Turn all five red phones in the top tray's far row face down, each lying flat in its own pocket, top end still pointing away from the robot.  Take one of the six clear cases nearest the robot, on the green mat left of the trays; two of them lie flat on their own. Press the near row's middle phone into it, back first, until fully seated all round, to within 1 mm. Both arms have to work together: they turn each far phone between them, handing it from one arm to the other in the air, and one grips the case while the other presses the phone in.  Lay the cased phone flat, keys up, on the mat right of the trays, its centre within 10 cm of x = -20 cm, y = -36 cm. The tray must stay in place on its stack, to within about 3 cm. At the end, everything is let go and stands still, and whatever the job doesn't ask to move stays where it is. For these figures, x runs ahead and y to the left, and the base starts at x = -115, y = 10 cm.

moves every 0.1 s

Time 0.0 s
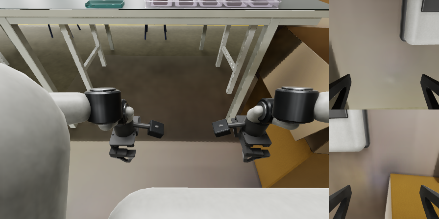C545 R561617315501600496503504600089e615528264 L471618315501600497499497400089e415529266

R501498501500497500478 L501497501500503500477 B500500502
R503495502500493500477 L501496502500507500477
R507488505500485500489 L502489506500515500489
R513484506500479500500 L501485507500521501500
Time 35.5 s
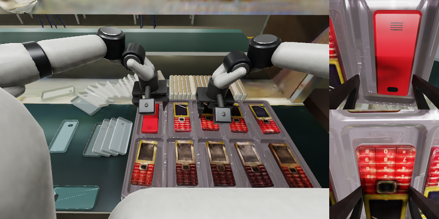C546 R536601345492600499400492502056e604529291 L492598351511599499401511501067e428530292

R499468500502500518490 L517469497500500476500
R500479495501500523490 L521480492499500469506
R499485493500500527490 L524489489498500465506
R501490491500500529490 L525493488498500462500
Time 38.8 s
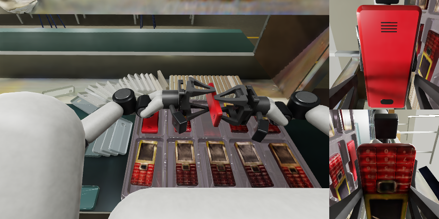C546 R533579336400500502500400501056e616567267 L536579341600499499501600499066e432577282

Re496511496 L503500500500499500472
L501500500500500500485
L501499500500500500490
L501498500500500500491
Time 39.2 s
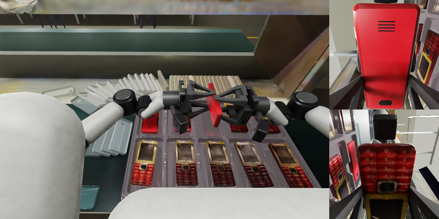C546 R533579336400500502500400501056e615569266 L536579341600500499500600499055e432578282

L501498499500500500491
R500499500501501500514
R500499500501501500512
R500499500500500500509
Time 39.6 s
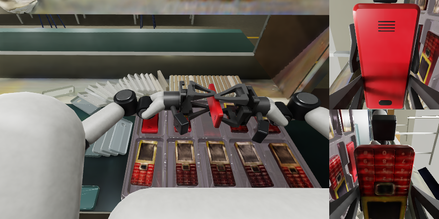C546 R533579335400499502501400500066e615570266 L537579341600500499500600498055e432578282

R501501502
hold
hold
R505501501500500496500
R508502502500500493500 L500500501500500501490
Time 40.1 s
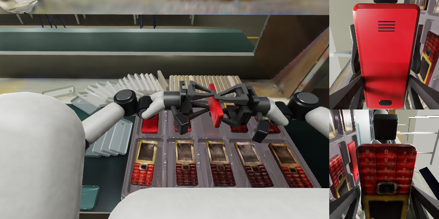C546 R534579335400502502498400500066e616568266 L537579341600500499500600499055e432577282

R517504504500500485500 L500502502501500508490
R524506505500500478500e512466503 L500505504501500515490
R534507507501499470500e513452505 L500503506501501522490
R539508507501499467500 L500504508501501528490
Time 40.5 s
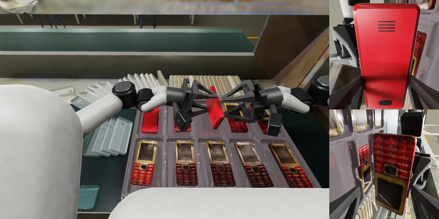C546 R544583338406535502465406500066e620554268 L537583342597524499476597498055e430569286

R545506511501499462500 L499505509502501534490
R547507509500499459500 L498505511502500537490
R549504511502499458500 L498505512502501540490
R548501512502498459500 L498506513502501541490
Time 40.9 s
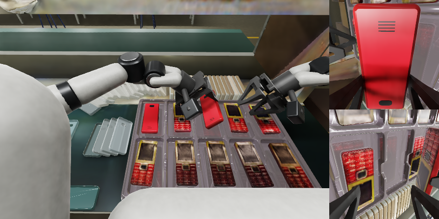C546 R564589341442582500418442500066e620535271 L536589345569572499428569499055e432551295

R544501512502499462500 L502503512502501540490
R538501511502498465500 L504502510502502538490
R531500509501498471493 L504501509502502534490
R527500509501499476493 L504501508501501530490
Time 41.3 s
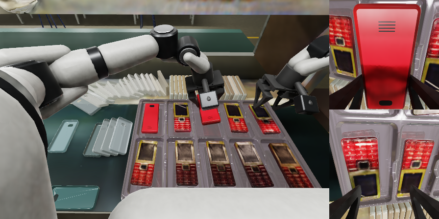C546 R580591344487599500401487498061e616526275 L535592349522597500403522501055e446539306

R517503506501500484500 L504501506501501523490
R510506504501500490500 L504502504500501518490e533472510
R506513501500500495500 L503506502500501510490e523474505
R502516500 L503506504502501504490
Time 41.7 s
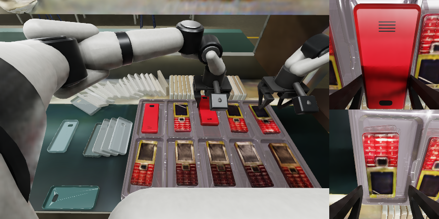C546 R585594346500600501400500498059e615525276 L536595350500600499400500502055e457531310

R499515499 L503509502
R496511500 L501514501
R497504501 L501510501e506491500
R497501501 L502505501e507488500
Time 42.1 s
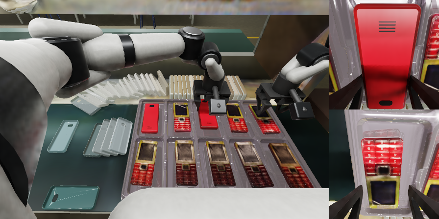C546 R585598345501600499400501498059e616528276 L535601350499600499400499503055e458531310

R497500501 L501498503
R498499501e498495500 L505493503
R498499501e499495500 L503497500
R498498502 L503498500
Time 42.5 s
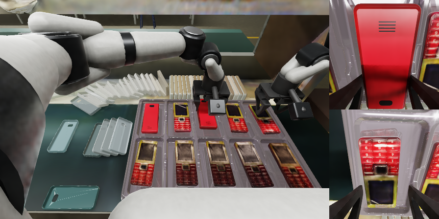C546 R584598345500600500400500497059e615527276 L535600351499600500400499503055e459529310

R500499501 L503498500
L502498500
hold
hold
